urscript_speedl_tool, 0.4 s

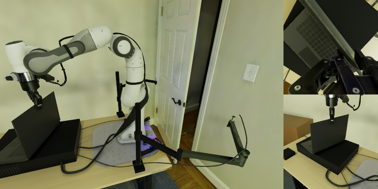R -583 397 685, -5 100 7, 80 8 -59, 24. Camera 740, 0 43 90, 100 0 0

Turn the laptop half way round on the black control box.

speedl(in_tool([-0.057, 0.049, -0.006, -0.07, 0.05, 0.74]), a=5)
rq_move(254)
